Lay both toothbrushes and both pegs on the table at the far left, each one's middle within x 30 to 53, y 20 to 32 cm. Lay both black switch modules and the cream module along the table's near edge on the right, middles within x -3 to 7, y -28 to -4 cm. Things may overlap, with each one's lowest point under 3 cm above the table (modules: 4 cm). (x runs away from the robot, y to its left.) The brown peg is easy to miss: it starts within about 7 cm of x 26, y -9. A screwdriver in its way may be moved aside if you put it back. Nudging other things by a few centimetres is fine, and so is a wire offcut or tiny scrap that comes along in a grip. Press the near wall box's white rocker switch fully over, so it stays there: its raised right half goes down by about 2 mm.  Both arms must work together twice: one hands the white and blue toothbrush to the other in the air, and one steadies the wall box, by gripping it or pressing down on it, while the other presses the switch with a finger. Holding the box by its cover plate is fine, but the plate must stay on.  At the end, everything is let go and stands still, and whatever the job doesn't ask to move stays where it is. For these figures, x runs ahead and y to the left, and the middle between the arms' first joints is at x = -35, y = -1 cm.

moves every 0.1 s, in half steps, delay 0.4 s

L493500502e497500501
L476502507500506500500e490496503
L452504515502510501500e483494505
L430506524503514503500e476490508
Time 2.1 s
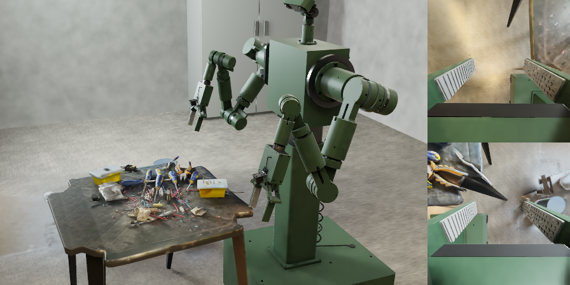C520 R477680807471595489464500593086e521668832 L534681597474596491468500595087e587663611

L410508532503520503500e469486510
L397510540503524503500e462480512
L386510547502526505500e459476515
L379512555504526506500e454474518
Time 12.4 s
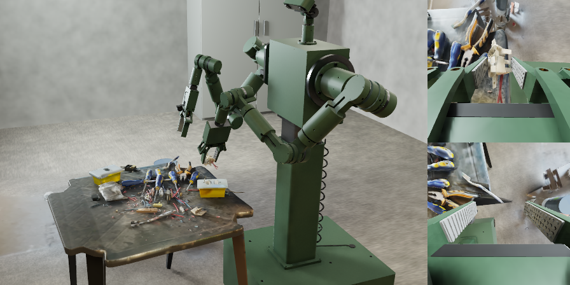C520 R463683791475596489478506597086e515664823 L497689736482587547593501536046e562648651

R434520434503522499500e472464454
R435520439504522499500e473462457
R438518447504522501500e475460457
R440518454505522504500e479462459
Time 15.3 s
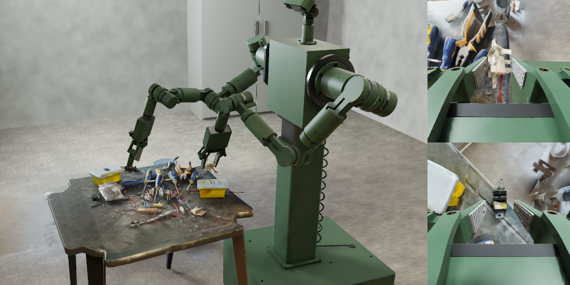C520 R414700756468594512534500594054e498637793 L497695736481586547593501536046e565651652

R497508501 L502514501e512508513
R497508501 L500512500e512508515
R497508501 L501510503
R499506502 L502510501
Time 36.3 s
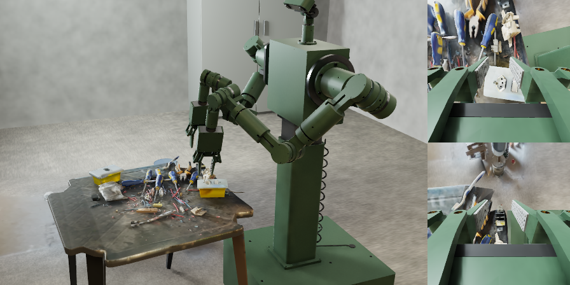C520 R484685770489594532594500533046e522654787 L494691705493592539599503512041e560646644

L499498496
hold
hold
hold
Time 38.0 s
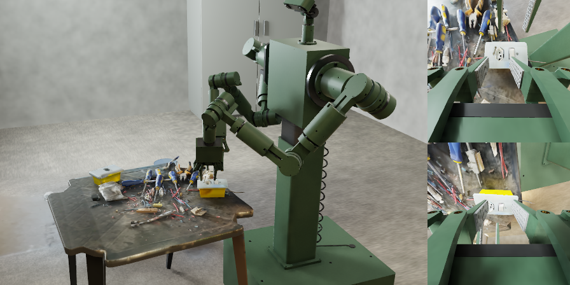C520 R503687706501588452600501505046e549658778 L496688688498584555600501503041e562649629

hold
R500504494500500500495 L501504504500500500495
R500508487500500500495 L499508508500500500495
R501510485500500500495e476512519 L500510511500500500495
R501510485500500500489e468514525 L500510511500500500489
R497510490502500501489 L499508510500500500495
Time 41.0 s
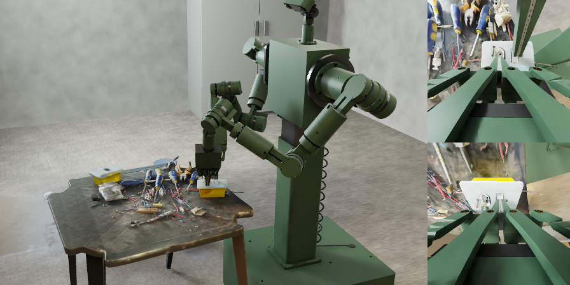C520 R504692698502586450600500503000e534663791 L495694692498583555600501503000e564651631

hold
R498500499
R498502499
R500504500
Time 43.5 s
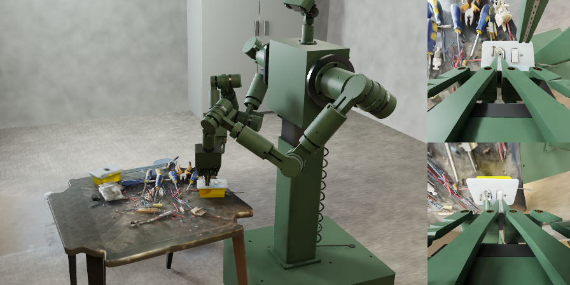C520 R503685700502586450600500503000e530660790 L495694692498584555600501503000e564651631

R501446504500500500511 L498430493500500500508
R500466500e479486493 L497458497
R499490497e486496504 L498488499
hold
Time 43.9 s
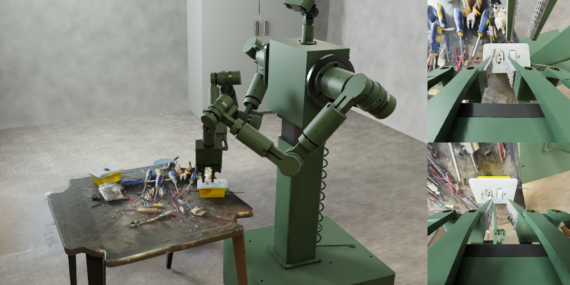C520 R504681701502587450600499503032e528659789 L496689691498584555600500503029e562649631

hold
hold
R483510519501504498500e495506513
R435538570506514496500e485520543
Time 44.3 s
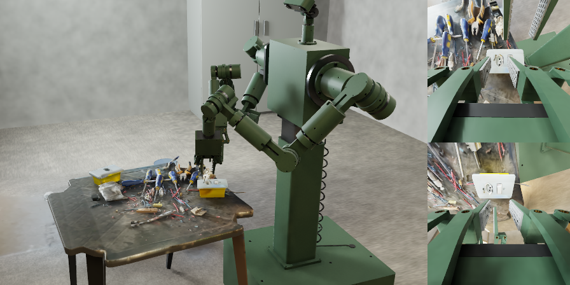C520 R504675701502586450600500503037e525657788 L496682691498584555600500503033e560646631

R385566640513524494500e473532582
R355580701517534495500e468536614
R350576746518540496500e472534634
R368560767518540498500e478524641
R398538755517536500500e488514631
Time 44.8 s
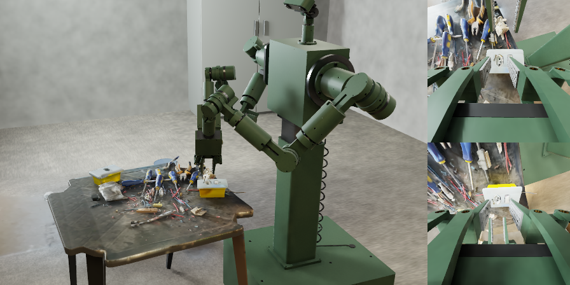C520 R494681712500588453600497496037e523659795 L496682691498584555600500503033e560646631

R431520709515528501500e495504606
R461506630508518503500e498500565
R487500550504506501500e501500526
R499500510
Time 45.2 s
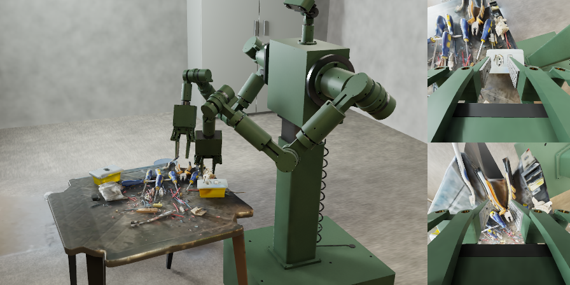C520 R465695764491593466595497468037e518665820 L496682691498584555600500503033e560646631

hold
hold
hold
L496502501500498500500e502502501
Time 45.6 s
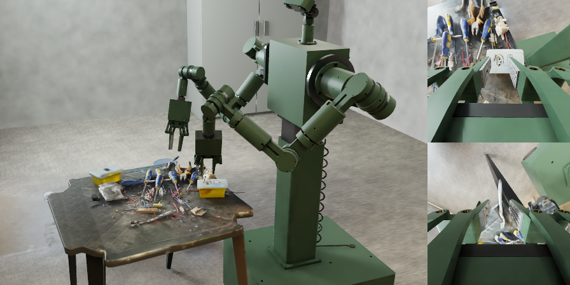C520 R458696787487595472591500458037e517666833 L496682691498584555600500503033e560646631

L486508497499490497500e501500503
L475514493496480494500e500500506
L465518490494470494500e499500510
L457522485493462491500e499500510
L448528480493456489500e497498514
L441528475493452491500e497496516
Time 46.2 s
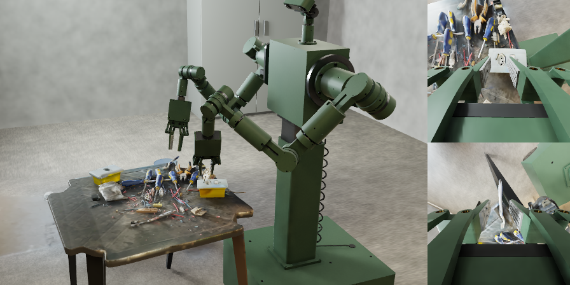C520 R458696787487595472591500458037e517665833 L493683690496584554600499509033e560646631

L438530472490448492500e496496518
L437530467490444492500e496496518
L437526463493442495500e498496518
L436524459492442497500e498498518
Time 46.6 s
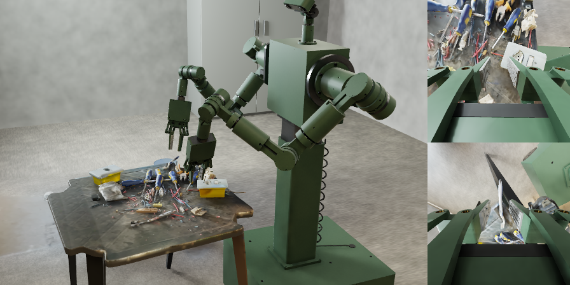C520 R458696787487595472591500458037e517665833 L483688686487587547592493539033e559646634

L441522458494444500500e497496520
L441516458495446502500e497496520
L444512459494450504500e497494520
L449504463495454507500e496494518
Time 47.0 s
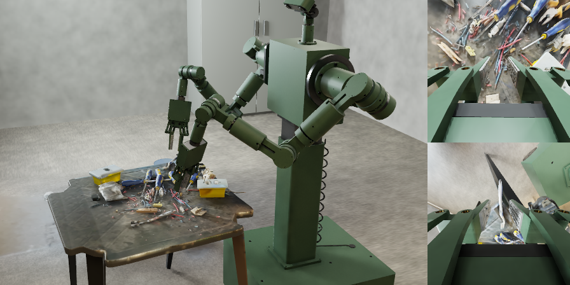C520 R458696787487595472591500458037e517665833 L469694678473591532566493575033e559645638

L456502468497458508500e499496515
L462500470499464508500e499498515
L466498475499472508500e500498513
L474498483499478508500e499498510
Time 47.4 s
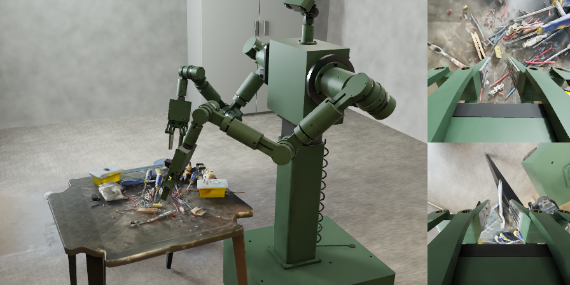C520 R458696787487595472591500458037e517665833 L456697669461591515531498595033e558644642

L481496487498484506500e500498506
L490498492499490502500e499498504
L494498498e499500502
hold
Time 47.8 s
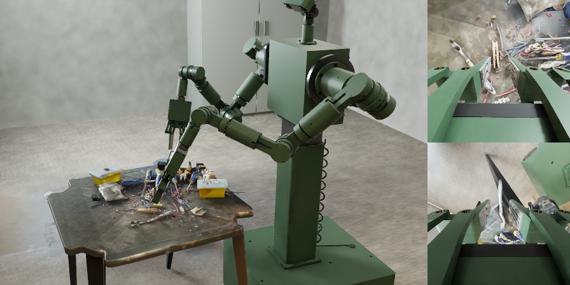C520 R458696787487595472591500458037e517665833 L448697663453588503506500600033e558643645

hold
hold
hold
R499508497500500500496 L496506501
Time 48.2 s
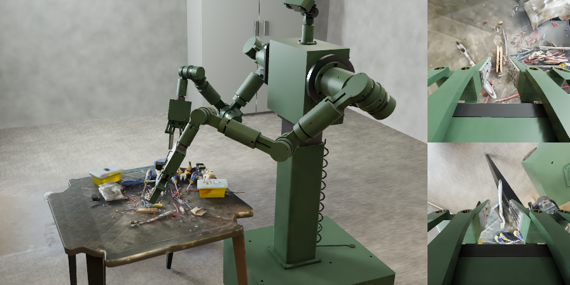C520 R458696787487595472591500458037e517666833 L446696661452588500500500600033e557643645

R498514495 L491512501
R499516496 L491514501
R499516496500498500500 L492514499500498500500
R499514497 L492512499e495496485
R499512497 L494510500e493494483
R499512497 L492510497
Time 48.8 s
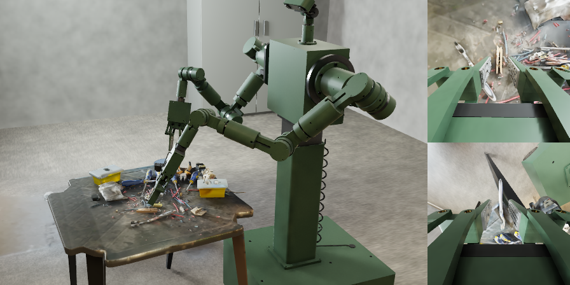C520 R457698786487595472591500458033e518666833 L445698662452588500500500600033e557642645

R501508498 L496508501500498500500
R501508498 L496506499
R499508497 L496508499
R499508497 L496508501
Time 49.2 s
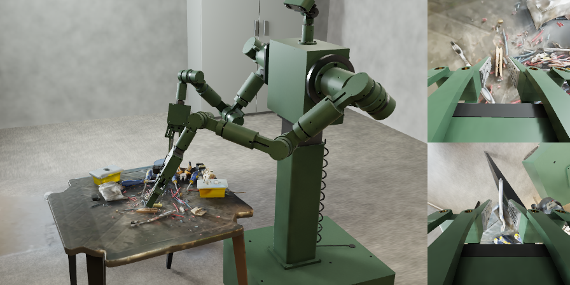C520 R457701785487595472591500459033e519667834 L443701662452588499499500600033e556641644

R499506497 L496506501e496496486
R501506498 L497506501e495496483
R501506498 L497506497
R501506498 L498504499
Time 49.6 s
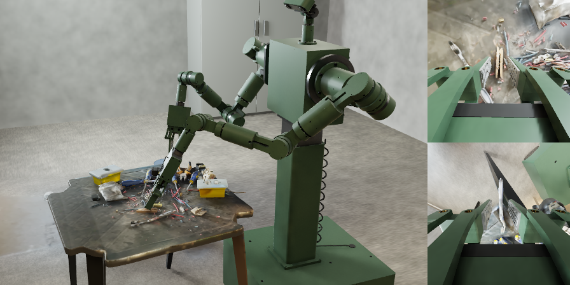C520 R457703785487595472591500459033e520667834 L442702662452588499498500600033e555640643

R500504500 L498504499
R498504499 L498504499
R499504497 L498504499
R501504498 L498504499
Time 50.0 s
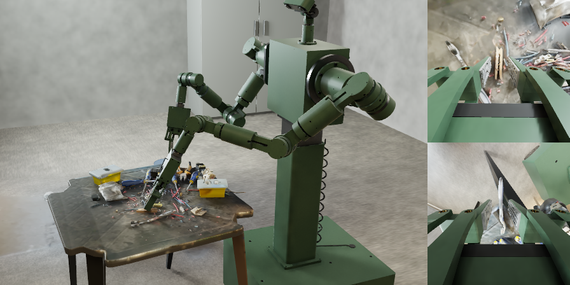C520 R457704784487595472591500459033e521667834 L441703662452588499498500600033e555639642

R501504498 L498504499
R500504500 L497504501
R500506500 L497504501e496496488
R499506497 L498504499e496496486
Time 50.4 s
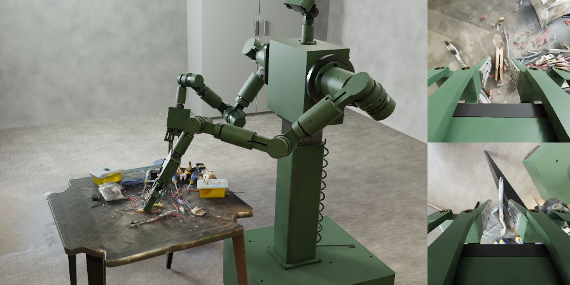C520 R457705784487595472591500459033e521667834 L441704662452588499498500600033e554639642

R499504497 L497504497
R501504498 L498504499
hold
hold
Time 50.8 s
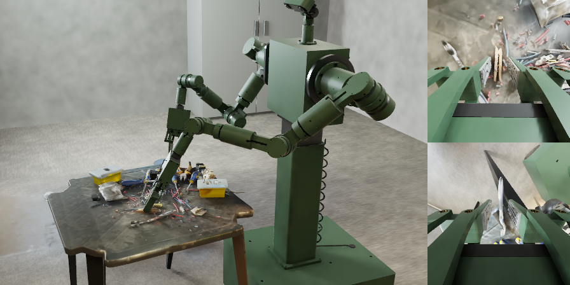C520 R457706784487595472591500459033e521668834 L440705662452588499498500600033e554638641

hold
hold
R500500500500498500495 L500500500500500500495
R500500500500498500495 L500500500500500500495
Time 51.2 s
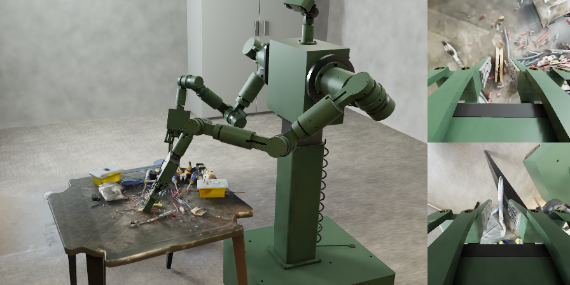C520 R457707784487595472591500459033e522668834 L440706662452588499498500600033e554638640

R499500502500500500489 L500500500500500500495
R500500500500500500489 L500500500500500500489
R500500500500500500489 L500500500500500500495
R500500500500500500491 L500500500500500500489
R500500500500500500493 L500500500500500500491
R500500500500500500494 L500500500500500500491
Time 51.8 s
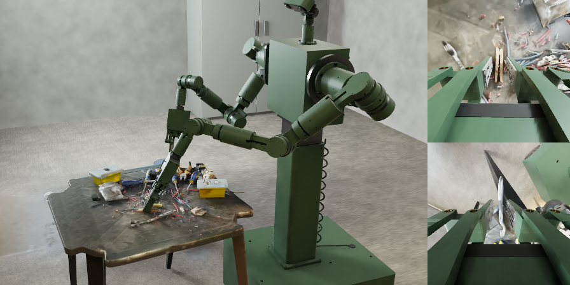C520 R457707784487595472591500460022e522668834 L440706662452588499498500600026e554638640

R500500500500500500495 L500500500500500500493
R500500500500500500495 L500500500500500500495
R500500500500500500495 L500500500500500500495
R500478500500500500505 L499474497500500500505
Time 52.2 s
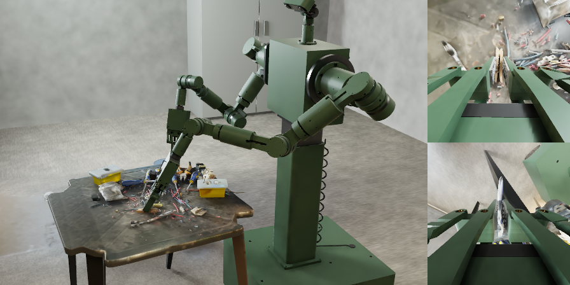C520 R457707784487595472591500459008e522668834 L440706662452588499498500600014e554638640

R500458500 L499446497
R498436493 L496418488
R500420487 L497400480
R498450489 L496438486
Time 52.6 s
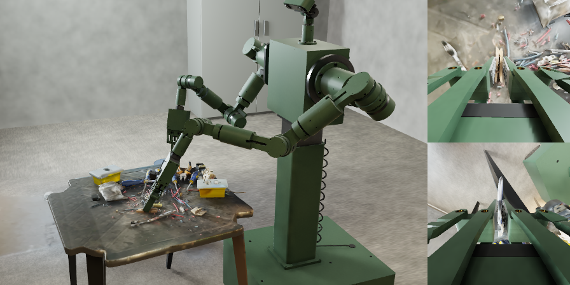C520 R457706784488595472591500459008e521667834 L440705662452588499498500600014e553637640

R496486494 L497482497
hold
hold
hold
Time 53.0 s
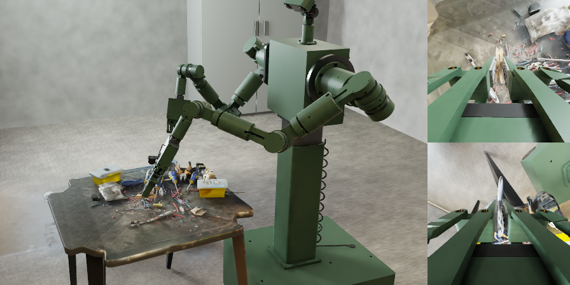C520 R457693783488595472591500459008e514664830 L440689659452588499498500600014e551633638

hold
L487520440498492499500e500498477
L469556305498476499500e499490425
L471566202500462500500e503480389
L492544245500466500500e505478408
L502514384500484500500e503488461
L500500477
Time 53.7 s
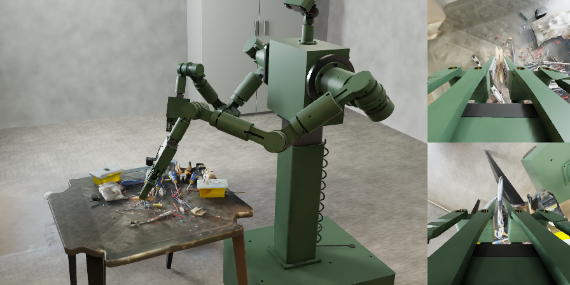C520 R457692782487595472591500459008e513663829 L436693641452588495490500599014e551631632

hold
hold
hold
hold
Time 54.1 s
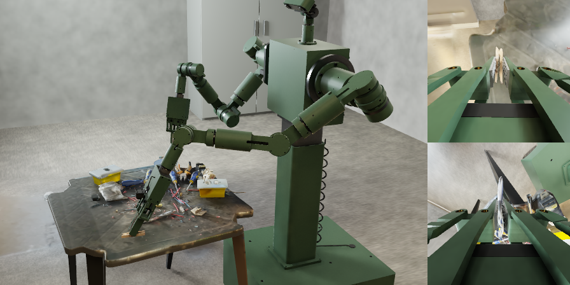C520 R457692782487595472591500459008e513663829 L435699609453588488475500597014e551629620

L500506500
L500510500
L502512501
L502510501
L500510500
L500508500
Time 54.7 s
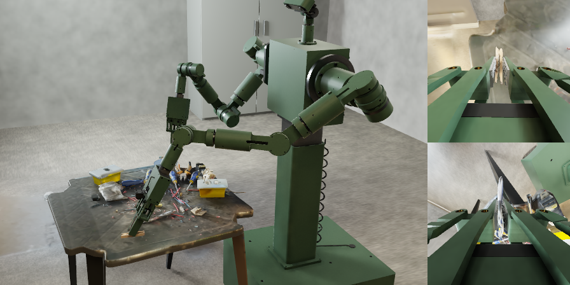C520 R457692782487595472591500459008e513663829 L435700608453587488475500597014e551629620

L500506500
L500506500
L500506500
L500506500
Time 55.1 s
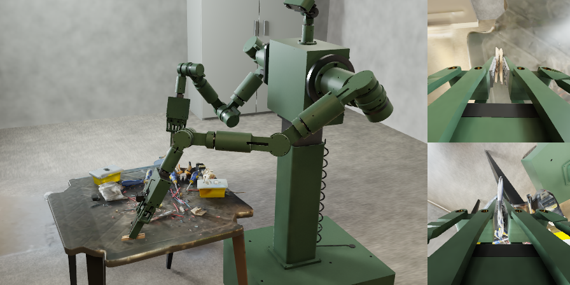C520 R457692782487595472591500459008e513663829 L435702609453588488475500597014e551629620

L500506500
L500506500
L502504501
L502504501
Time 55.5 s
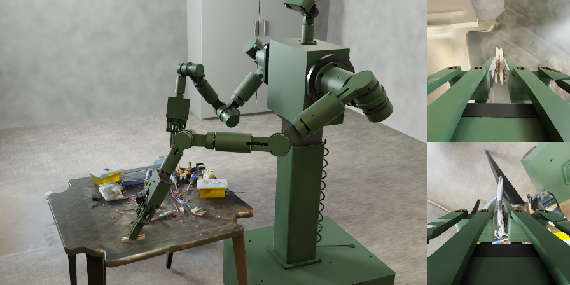C520 R457692782487595472591500459008e513663829 L435703609453588488475500597014e551629620

L500506500
L500506500
L500504500
L500504500
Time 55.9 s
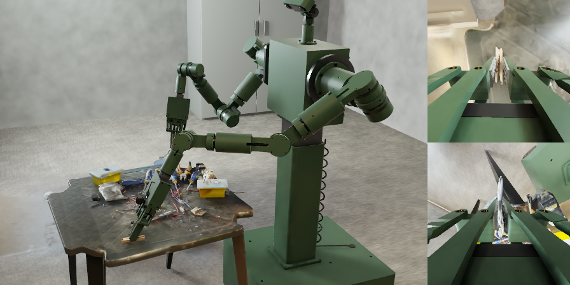C520 R457692782487595472591500459008e513663829 L435704609453587488475500597014e551630621

L500506500
hold
hold
hold
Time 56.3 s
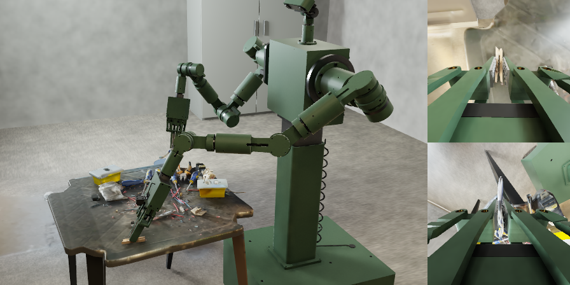C520 R457692782487595472591500459008e513663829 L435705609453588488475500597014e551630621

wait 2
L500500500500500500516
L500500500500500500516
L500500500500500500513
hold
